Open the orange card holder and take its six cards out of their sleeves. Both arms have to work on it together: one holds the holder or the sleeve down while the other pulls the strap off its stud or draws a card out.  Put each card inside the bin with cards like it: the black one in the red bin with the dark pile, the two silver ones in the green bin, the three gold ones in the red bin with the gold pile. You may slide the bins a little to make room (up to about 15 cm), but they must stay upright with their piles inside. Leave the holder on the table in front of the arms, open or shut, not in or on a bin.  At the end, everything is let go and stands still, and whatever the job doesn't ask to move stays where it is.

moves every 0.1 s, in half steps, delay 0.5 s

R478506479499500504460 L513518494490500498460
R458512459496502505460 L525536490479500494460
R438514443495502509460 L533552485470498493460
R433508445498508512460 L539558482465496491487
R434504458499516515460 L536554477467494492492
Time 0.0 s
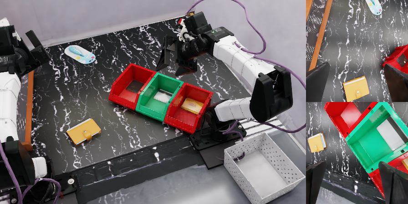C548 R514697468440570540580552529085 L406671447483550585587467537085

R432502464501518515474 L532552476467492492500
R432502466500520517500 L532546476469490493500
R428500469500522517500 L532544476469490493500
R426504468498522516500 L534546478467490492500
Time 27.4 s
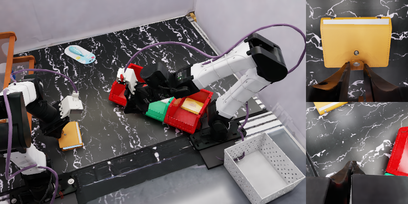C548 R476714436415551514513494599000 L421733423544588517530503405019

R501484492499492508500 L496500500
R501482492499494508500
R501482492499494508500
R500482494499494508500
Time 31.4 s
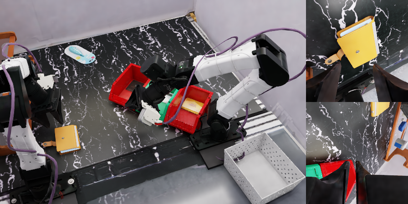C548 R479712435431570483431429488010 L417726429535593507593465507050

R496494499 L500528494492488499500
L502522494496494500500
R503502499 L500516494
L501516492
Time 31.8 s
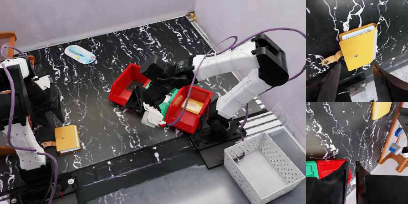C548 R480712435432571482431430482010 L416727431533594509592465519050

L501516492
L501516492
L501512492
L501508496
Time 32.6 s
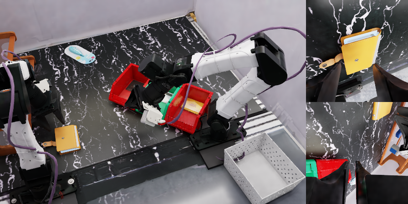C548 R479711435434573482430431482010 L416730431533594508591466525050

hold
hold
L503512499
L505526498
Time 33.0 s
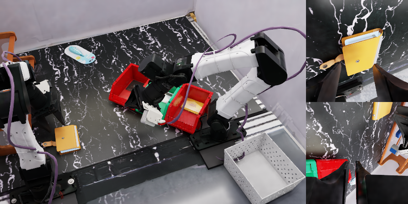C548 R479711435434573482430431482010 L416730431533594508591466525050

L507540498498500499500
L509546499
L514532507
L523518513
L522498517
L517490513
L510484508
L506480507
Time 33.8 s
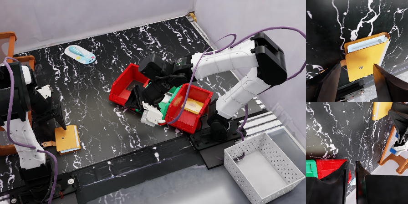C548 R479711435434573482430431482010 L417737429534594506590466527050

L510468508
L514456509
L521444512
L526436516
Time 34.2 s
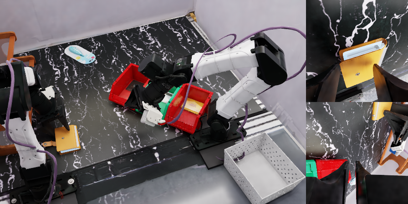C548 R479711435433572482430431482010 L419738430533594506590466526050

L536434518
L545436517
L561440519
L573442521
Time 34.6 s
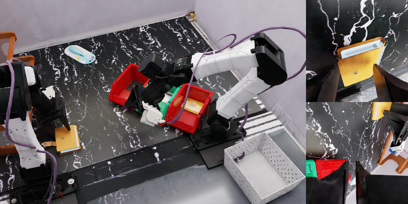C548 R479711435433572482430431482010 L420736431533594506590466526050

L575454522
L572464525503494499500
L566474524503492499500
L564478528504492500500
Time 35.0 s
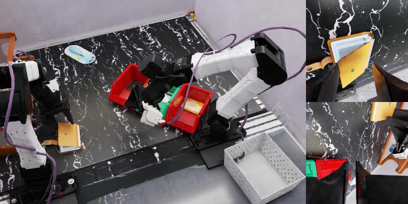C548 R479711435433572482430431482010 L425730433532594506591467525050

L546482526504494500500
L541492528504494500500
L536496528506494500500
L539498532506496500500
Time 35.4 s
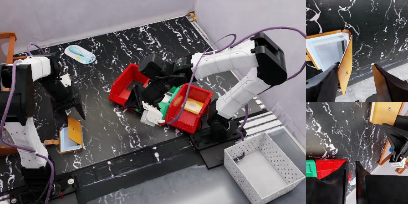C548 R479711435433572482430431482010 L437726435533594505591467524050

L534494530509498499500
L527492529509498499500
L524492528509498499500
L526492527509498499500
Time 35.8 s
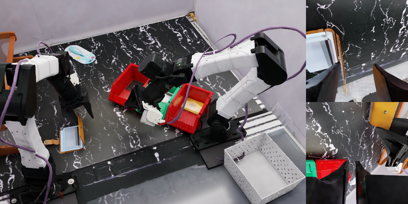C548 R479711435433572482430431482010 L442726435532595504591468526050

L528492528509500499500
L528492528509500499500
L526492527509498499500
L523490525509498499500
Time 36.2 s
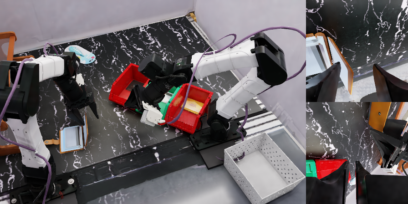C548 R479711435433572482430431482010 L446728436532595504591468527050

L519488524509498499500
L513486522509500499500
L511486521509500499500
L509486521509500499500
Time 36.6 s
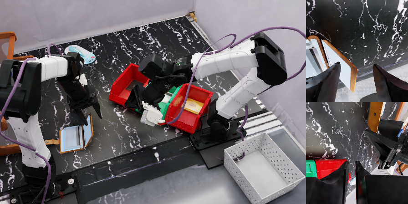C548 R479711435433572482430431482010 L449729437532595504591469527050

L509486521507500498500
L510488519507502498500
L506492513
L503498503
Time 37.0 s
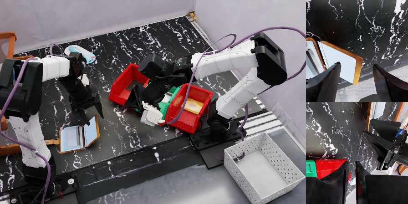C548 R479711435433572482430431482010 L450729438531595504591469528050

hold
L474496484500504500480
L447490470500510500480
L431488457500514500486
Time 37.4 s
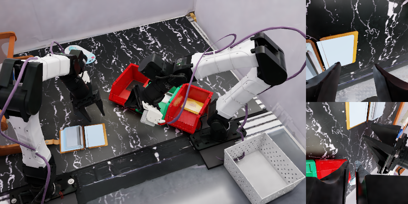C548 R479711435433572482430431482010 L451728440532594508591467526050

L413488446498514499500
L410490437496516499500
L425494438494518498500
L430502442493516495500
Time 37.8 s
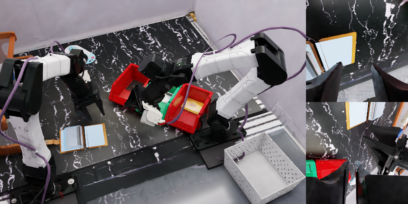C548 R479711435433572482430431482010 L450728441532594508591467525031

L441506446494514493500
L447508453494512493500
L458506457494510493500
L478512462496510492500
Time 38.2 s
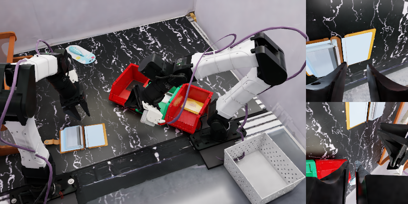C548 R479711435433572482430431482010 L436726438530595510592468523031

L492518465495510492500
L500524466495508492500
L502522473496506492500
L500524477496504492500
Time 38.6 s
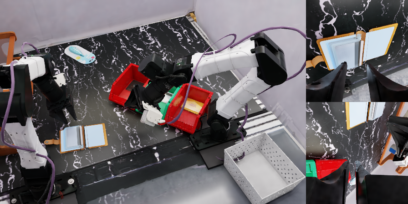C548 R479711435433572482430431482010 L427727435530595508593469521031

L499524480496502492500
L500526483496502492500
L500524483496502492500
L503518482496502492500
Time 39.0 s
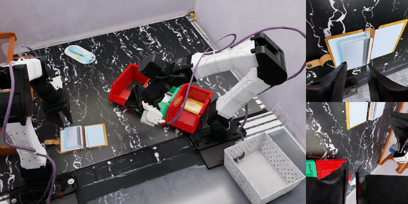C548 R479711435433572482430431482010 L425729433530595506593469519031

L503512482496502492500
L503510482496502492500
L503508480496502492500
L504508478496502492500
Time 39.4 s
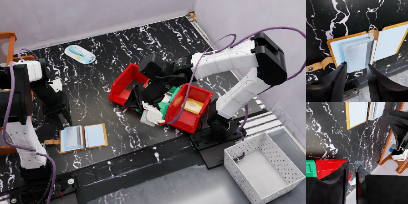C548 R479711435433572482430431482010 L425732432530595506593469519031

L505506481496502494500
L504502489
L503498497
hold
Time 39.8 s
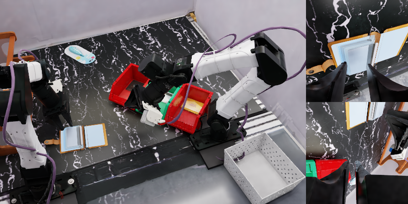C548 R479711435433572482430431482010 L425732432531595506593469518031

hold
hold
R471500491499500504505 L499504497500496500500
R443500481497502509505 L498510495500494500500
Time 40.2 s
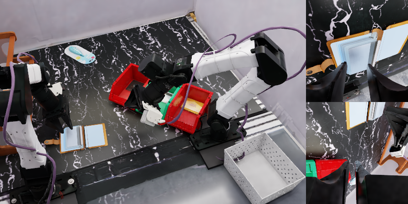C548 R479711435433572482430431482010 L425734430533594505593467518031

R417498476497504514500 L498512495502492501500
R405502473497506518500 L498512499502492501500
R403502481501510522500 L497508507504494501500
R402504487502512524500 L498506512506494502500
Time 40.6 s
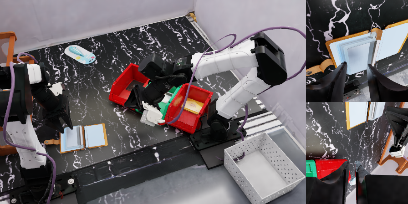C548 R479711435433572482430431482011 L425734430534594504592466518031

R414520491502512522500 L498504510504494501500
R421530494502512524500 L499502508502494501500
R429538495501510522500 L500500506
R430546493501508522500 L502498507
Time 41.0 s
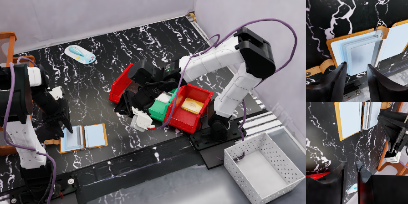C548 R468715430432570479431429484014 L425736428534594503592466519031

R436548493501506520500 L504498508
R446538495501506520500 L504498506
R450522496502506518500 L506498507
R453504495503506516500 L509498505
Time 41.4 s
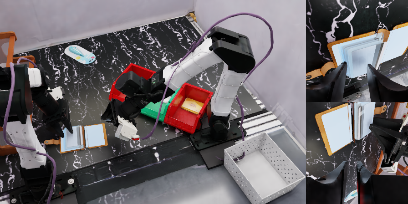C548 R456723427428566481435425486014 L425737428534594504592466519031

R453498495503504514500 L509498505
R456496497504504512500 L507498505
R467498498503504510500 L507498505
R480498501504504508500 L507498505
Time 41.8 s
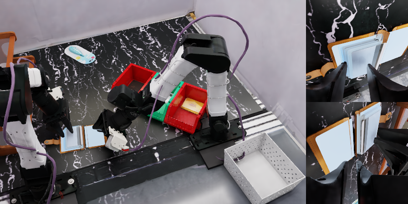C548 R449733426425564481437423488014 L425737429534594505592466520031

R489496500502504505500 L507498505
R493492502504504506500 L505504504
R495492502502504505500 L503510503
R495492502503504503500 L501516503
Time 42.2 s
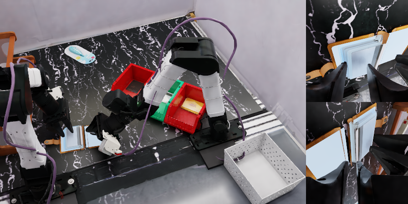C548 R443735425423561481440421488014 L425737429534594505592466522031

R495494502 L499522502
R497496503 L497526501
R497496501 L497524501
L499524502
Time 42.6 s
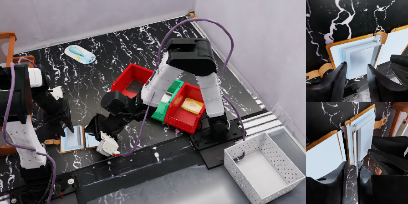C548 R442735425422560481441420488014 L426737429534594505592466522031

L499524502
L497524501
L497524501
L500524500
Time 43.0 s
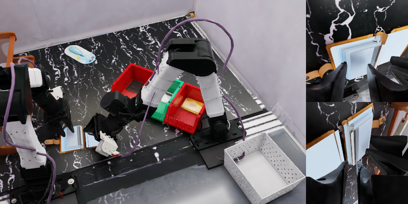C548 R442734425422560483442420488014 L426737429533594505592466522031

L497524501
L499524502
R494504498 L499524502
R491508497 L497524501
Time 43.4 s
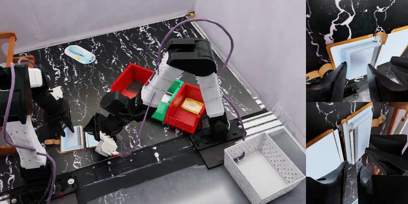C548 R442734425421560484442420488014 L426737429533594505592466522031

R484510496 L497524501
R484514496 L497524501
R490510498 L499524502
R492508499 L498524499
R493506497 L497524501
R490506498 L497524501
R488508498 L497524501
R490510498 L499524502
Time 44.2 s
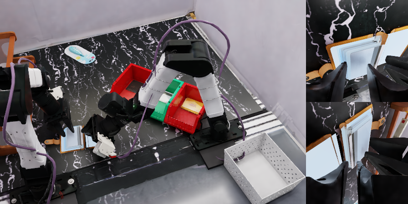C548 R439736425422560483442420488014 L426737429533594506592466522031

R490510498 L499524502
R494508498 L497524501
R496504499 L497524501
L497524501
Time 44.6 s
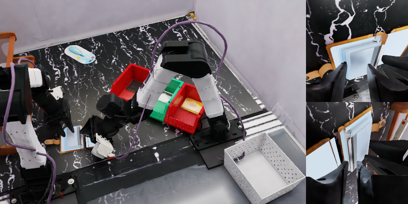C548 R438736424421560483442420488014 L426737429533594506592466522031

L497524501
L497524501
L497524501
L497524501
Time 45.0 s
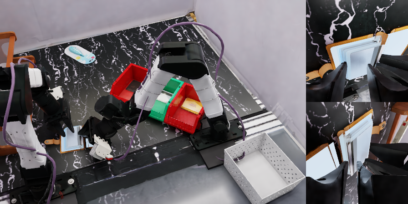C548 R437737424422560483442420488015 L426737429533594506592466522031

L499524502
R500502500500500500495 L497524501
R499502502500500500495 L497524501
R500502500500500500495 L497524501
R500500500501500503495 L497524501
R499498502501500503495 L497524501
L499524502
R506498502 L497524501
R514498503 L497524501
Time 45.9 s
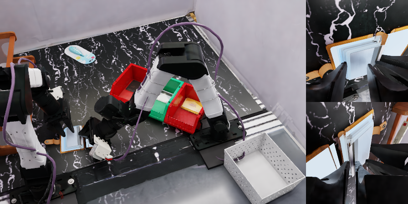C548 R437738424422560483441420488009 L426737429533594506592466522031

R518498504 L497524501
R524498505500498500507 L497524501
R530500505 L499524502
R535500504 L497524501
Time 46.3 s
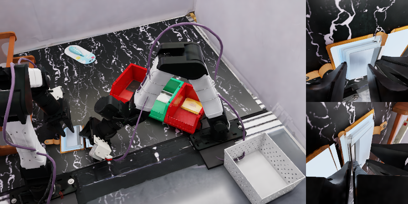C548 R437738424422560483441420488004 L426737429533594506592466522031

R533500504 L497524501
R529500502 L499524502
R525500503 L497524501
R522500504 L497524501
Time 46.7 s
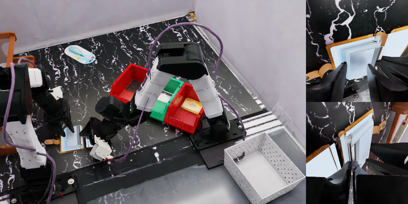C548 R437738424421558483443419488003 L426737429534594506591466522031

R523500502 L497524501
R522500504 L499524502
R520500503 L499524502
R512500502 L497524501
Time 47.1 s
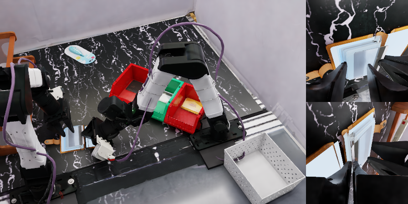C548 R438738424420558483443418488003 L426737429534594506591466522031

R506502500 L497524501
R503502499 L497524501
L497524501
L499524502
L497524501
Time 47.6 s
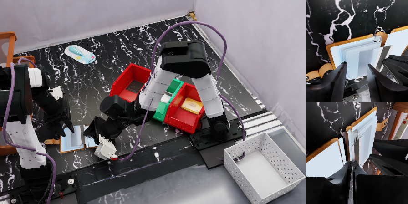C548 R441737425421559483442419488003 L426737429534594506591466522031

L497524501
L497524501
R501502498500500500514 L499524502
R501502498500500500508 L499524502
R500502500500500500506 L497524501
L497524501
L497524501
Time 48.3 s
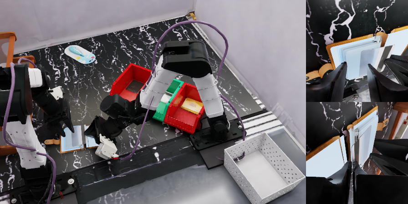C548 R441737425421559483442419487003 L426737429534594506591466522031

L499524502
L497524501
R494498500 L497524501
R490498498 L497524501
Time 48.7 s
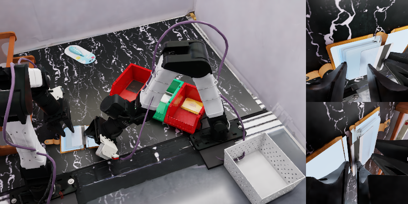C548 R442738424422560482441420487012 L426737429534594506591466522031

R484496496 L497524501
R480496497 L497524501
R480496497 L497524501
R480496497 L497524501
R482498496 L497524501
R484502496 L499524502
R487502500 L497524501
R493506502 L498524499
R499508502 L499524502
R500506500 L497524501
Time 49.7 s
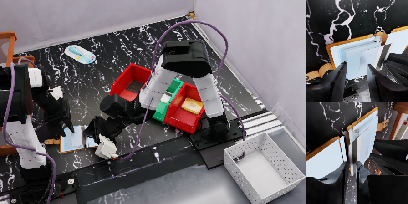C548 R441737424422560482442420487012 L426737429534594506591466522031

L497524501
L497524501
L497524501
R500498500500502500489 L497524501
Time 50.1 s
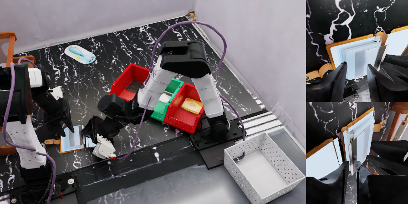C548 R439737424421559482442419487012 L426737429534594506591466522031

R500498500500502500489 L497524501
R500498500500502500494 L499524502
L498524499
L497524501
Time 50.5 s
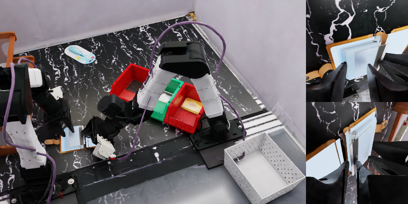C548 R439738425422560483442420487012 L426737429534594506591466522031

L497524501
L497524501
L497524501
R518496503 L497524501
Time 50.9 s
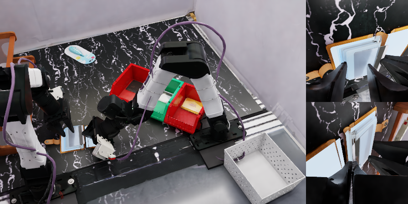C548 R439738425422560483442420488002 L426737429534594506591466522031

R534496506 L497524501
R559484513 L498524499
R583474518 L499524502
R583442518 L497524501
R570412518500500500500 L497524501
R572400531498508493500 L497524501
R588414545496518482500 L497524501
R603452555495524466500 L498524499
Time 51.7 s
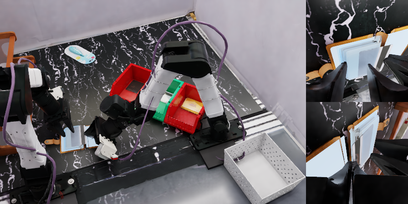C548 R445737425422560484441420488002 L426737429534594506591466522031

R605482561495530457500 L499524502
R593496554496528460500 L498524499
R593494554495528462500 L497524501
R593486554494530464500 L497524501
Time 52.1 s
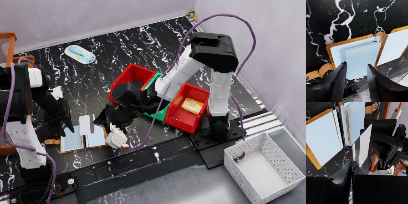C548 R453720429419557486443418490001 L426737429534594506591466522031

R587480552495528466500 L497524501
R589474552497528469500 L499524502
R594480552497528469500 L497524501
R598486553497528469500 L497524501
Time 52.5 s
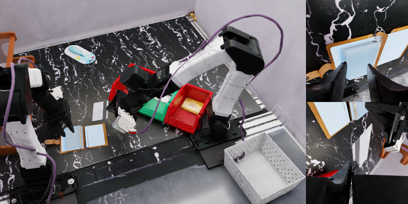C548 R465715436428569494431428500001 L426737429534594506591466522031

R599492554497526469500 L498524499
R601494555497526469500 L498524499
R604498554496524471500 L499524502
R605502552496522471500 L497524501
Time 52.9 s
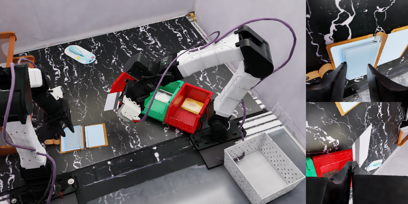C548 R475710444437577502423437512001 L426737429534594506591466522031

R603504549495520473500 L497524501
R601506548497518473500 L497524501
R598510547496514475500 L497524501
R597512544496512475500 L498524499
